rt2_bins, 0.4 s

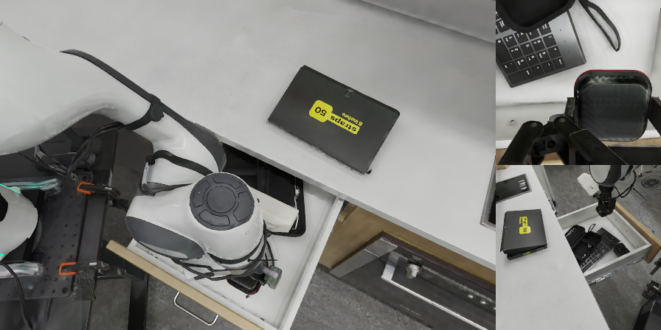R 556 -150 -17, 7 -9 -99, 84 -53 10, 68. Camera 557 -244 658, 2 44 -90, 100 -6 -1

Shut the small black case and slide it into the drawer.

0 135 113 86 129 128 128 165
